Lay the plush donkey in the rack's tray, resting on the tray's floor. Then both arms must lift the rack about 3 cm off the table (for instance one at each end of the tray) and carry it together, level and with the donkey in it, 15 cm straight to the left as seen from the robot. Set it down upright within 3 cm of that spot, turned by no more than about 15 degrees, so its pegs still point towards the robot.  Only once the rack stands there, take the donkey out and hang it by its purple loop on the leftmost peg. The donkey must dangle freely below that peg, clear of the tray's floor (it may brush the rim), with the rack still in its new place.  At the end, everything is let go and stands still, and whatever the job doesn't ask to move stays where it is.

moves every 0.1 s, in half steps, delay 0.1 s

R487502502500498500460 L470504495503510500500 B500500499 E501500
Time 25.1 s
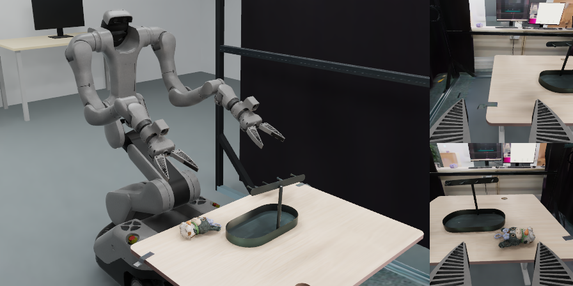C520 R471670647558546433424502435119e377647773 L560668724559543432425499434118e465647849 E500530

R474502506502494501460 L440508493506520500500
R464508508503494503460 L426516494507526501500
R461510509502494504466 L426518494507526501500
R464510511500494503474 L427518496507524501500
R460510510502492501493 L427516496507524501500
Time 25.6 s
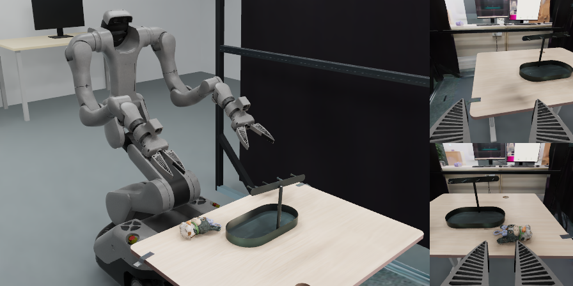C520 R465670649561546435427501432042e371649772 L545670721546546424414502449118e466648855 E500530

R457512510503492503500 L426516494508524499500
R454512511502492504500 L427516496507524498500
R456510512502492504500 L426516494506524500500
R454510511502492504500 L427514496507526501500
R457510510503492503500 L426514494507526501500
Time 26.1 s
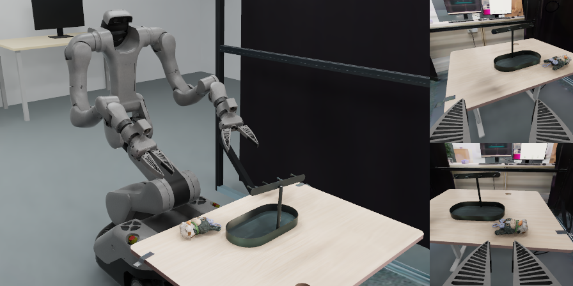C520 R455671651564548440432501427038e361652770 L526672719529550419405504468118e470647861 E500530

R456510512503492503500 L430512495507524498500
R456510512500492503500 L427510493506524500500
R456510512500492503500 L429510494507524501500
R457508513500492503500 L430510493507524501500
R457506510502492504500 L430508493506524500500
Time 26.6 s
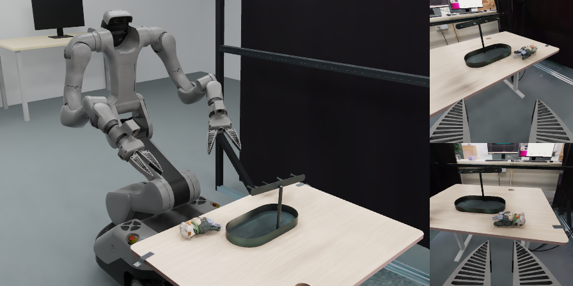C520 R445672654567550446437500422038e350653769 L507676717511555417401506490118e475643864 E500530

R458506512503492503500 L431508491506524500500
R457508510502492501500 L431504491504526498500
R457510513500492503500 L433502490504526498500
R458508512500492503500 L433506490507524498500
R458506512502490504500 L433504490506524500500
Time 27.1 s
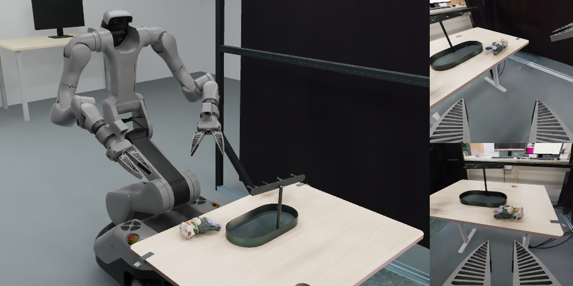C520 R434673656570552451442500418038e340652768 L489678715493559420401506513118e480639863 E500530

R458506512502490504500 L431504491506524500500
R457506510500492503500 L434504491504524498500
R458508512502492501500 L433504490504524498500
R457508513502492501500 L431504488506526500500
R458508512500492503500 L433502490506526500500
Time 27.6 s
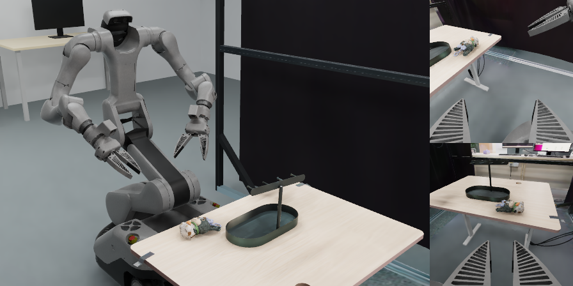C520 R424674659573554457449500414038e330650768 L470681713477564426406505534118e485635857 E500530

R458510512502492504500 L435500487504524498500
R457508513503490503500 L432502487504524498500
R458508512502490501500 L432500487503524500500
R458508512500492503500 L435500487503524500500
R457508513502492504500 L432502487504524498500
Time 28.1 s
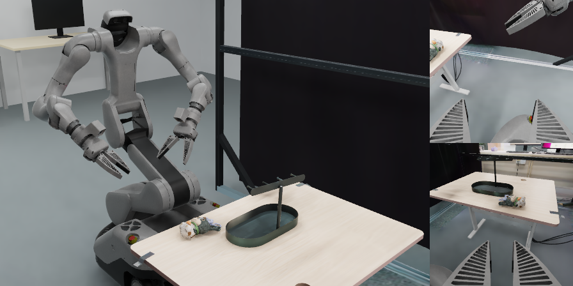C520 R414675662575555463455500411038e321648768 L452684712461567437416503554118e488629848 E500530

R461508512503492503500 L439500485504522498500
R475506508 L464494487501514498500
R479504506500496500500 L471496488501512498500
R481502507500496500500 L467500493501512498500
R481504507500496503500 L468498491501512498500
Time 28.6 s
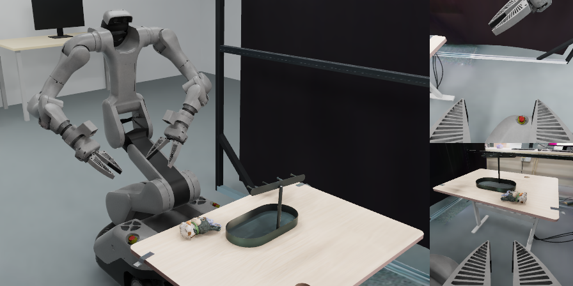C520 R407676664575557467460500409038e316646768 L439685710453569446425501566118e488625838 E500530

R484504507 L474498494501510498500
R486502504500496500500 L480498493500508500500
R489502504 L484498494500506500500
R490502502 L485500495500506500500
R492502503 L487500497
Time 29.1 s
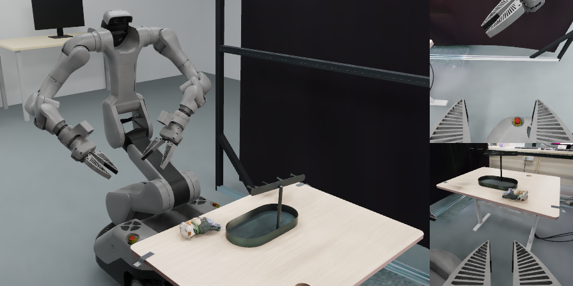C520 R404677665576557469462500408038e313644769 L433685709449570450430500571118e488623834 E500530

R492500503 L488500495501504498500
R492500503502498501500 L487500497501506498500
R495500503 L490498497
L495498496
hold
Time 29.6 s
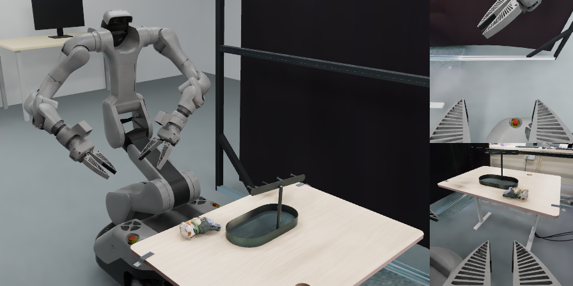C520 R402677665576558470463500407038e312644769 L431685709448571452432499574118e487622831 E500530

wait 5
B505500499
B510499499
B515499500
B519499500
B521498500
B522498500
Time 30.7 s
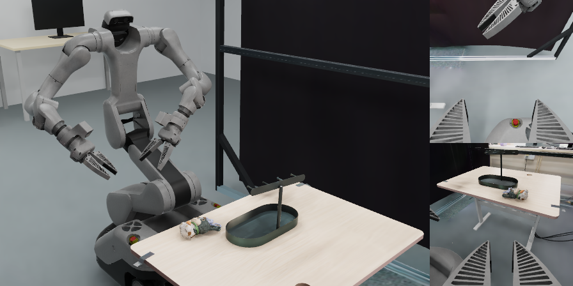C520 R404677663576558470463500407038e314644767 L432685706448571452433500574118e489622829 E500530

B522498500
B522498500
B522497500
B522497500
B522497500
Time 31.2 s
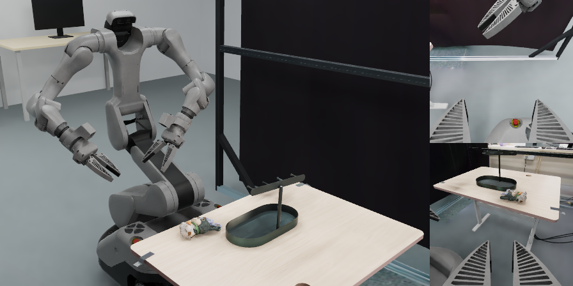C520 R407677658576558470463500407038e318644762 L436685702448571452433500574118e492622824 E500530

B523497500
B523497500
B523497500
B523497500
B522497500
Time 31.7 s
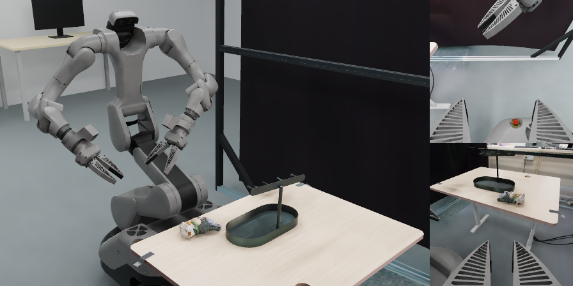C520 R411677653576558470463500407038e321644757 L440685696448571452433500574118e496622819 E500530

B522497500
B522497500
B522497500
B522497500
B522497500
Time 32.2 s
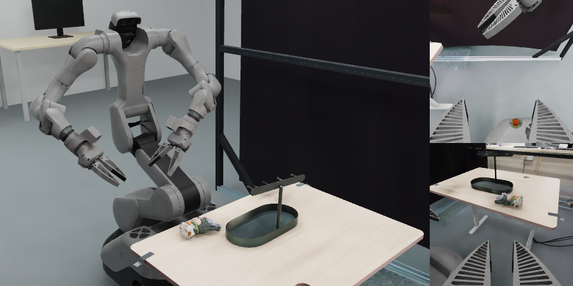C520 R415677648576558470463500407038e325644752 L443685691448571452433500574118e500622814 E500530

B522497500
B523497500
B523497500
B523497500
B523497500
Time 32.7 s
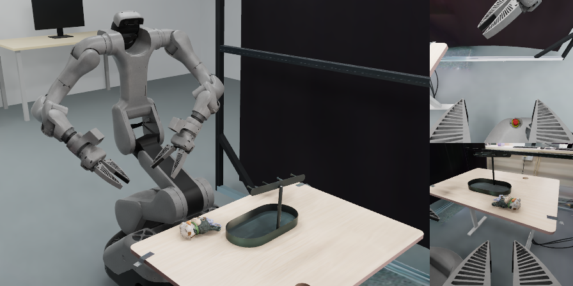C520 R418677643576558470463500407038e329644747 L447685686448571452433500574118e503622809 E500530

B522497500
B522497500
B522497500
B522498500
B522498500
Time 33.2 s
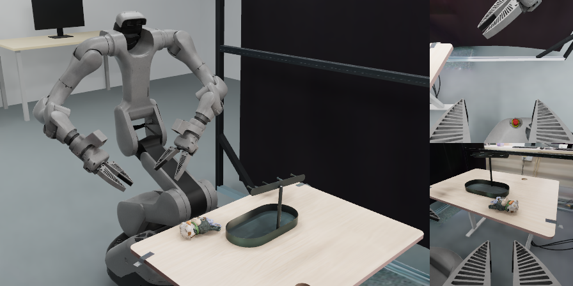C520 R422677638576558470463500407038e332644742 L451685681448571452433500574118e507622804 E500530

B522498500
B522497500
B522497500
B523497500
B523497500
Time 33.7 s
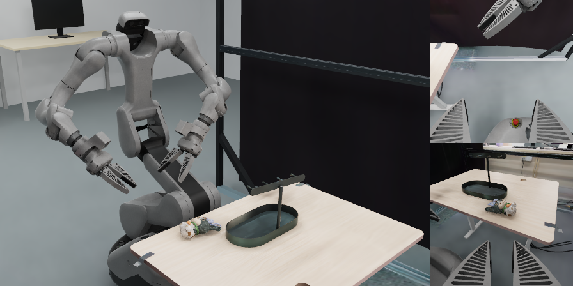C520 R426677633576558470463500407038e336644737 L454685676448571452433500574118e511622799 E500530

B523497500
B523497500
B522497500
B522497500
B522497500
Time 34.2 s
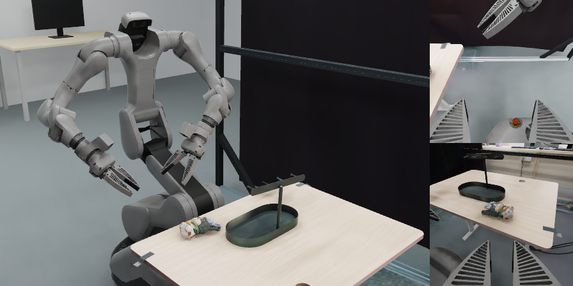C520 R430677628576558470463500407038e340644732 L458685671448571452433500574118e515622794 E500530

B522497500
B522497500
B522497500
B522497500
B523497500
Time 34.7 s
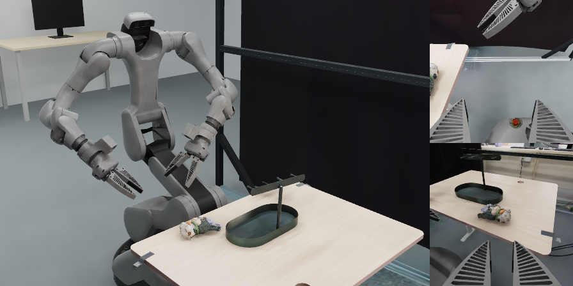C520 R433677623576558470463500407038e344644727 L462685666448571452433500574118e518622789 E500530

B523497500
B523497500
B523497500
B522497500
B522497500
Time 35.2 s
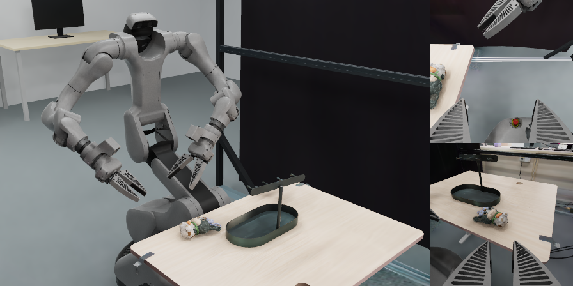C520 R437677618576558470463500407038e347644722 L466685661448571452433500574118e522622784 E500530

B522497499
B522497500
B522497500
B522497500
B522497500
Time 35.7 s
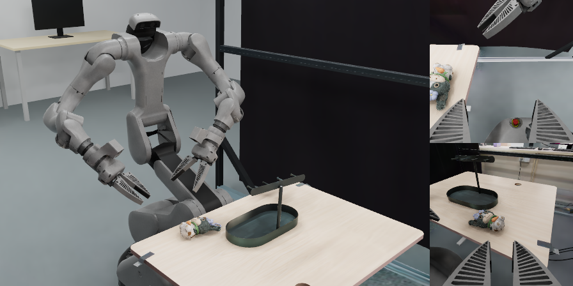C520 R441677613576558470463500407038e351644717 L469685656448571452433500574118e526622779 E500530

B522497500
B523497500
B523497500
B523497500
B523498500
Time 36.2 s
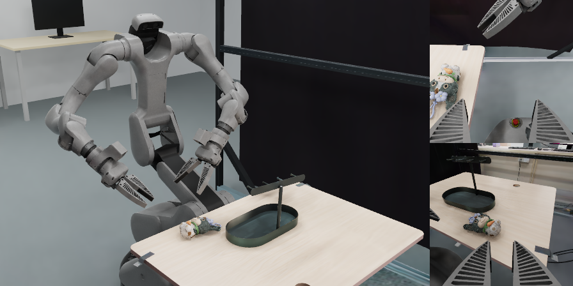C520 R444677608576558470463500407038e355644712 L473685651448571452433500574118e529622774 E500530

B522498500
B522498500
B522497500
B522497500
B522497500
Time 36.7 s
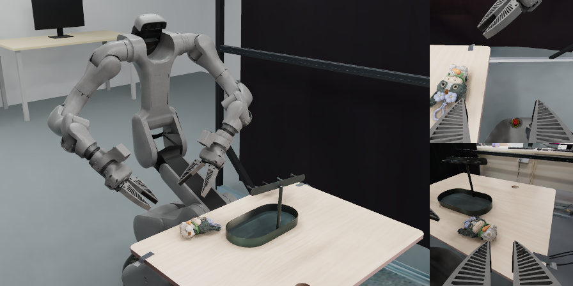C520 R448677603576558470463500407038e358644707 L477685646448571452433500574118e533622769 E500530

B522497500
B522497500
B522497500
B523497500
B523497500
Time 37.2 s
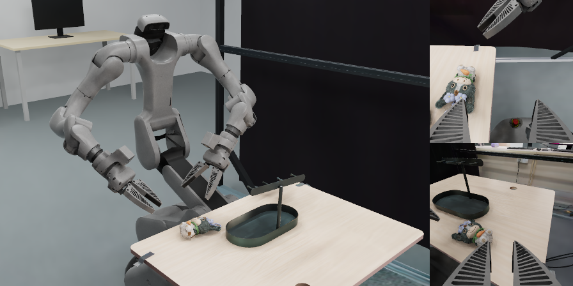C520 R452677598576558470463500407038e362644702 L480685641448571452433500574118e537622764 E500530

B523497500
B523497500
B522497500
B522497500
B522497500
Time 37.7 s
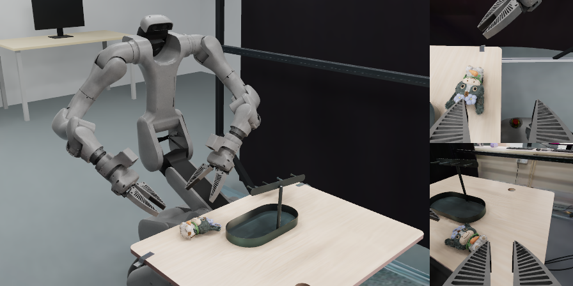C520 R455677593576558470463500407038e366644697 L484685636448571452433500574118e540622759 E500530

B522497500
B522497500
B522497500
B522497500
B523497500
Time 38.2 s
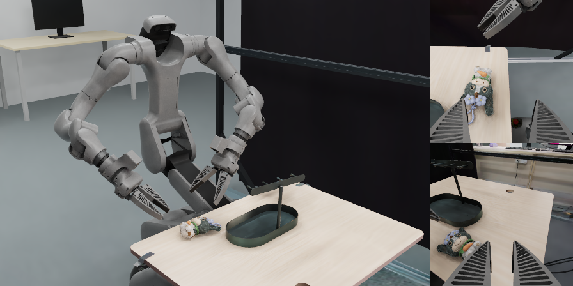C520 R459677588576558470463500407038e369644692 L488685631448571452433500574118e544622754 E500530

B523497500
B523497500
B523497500
B522497500
B522497500
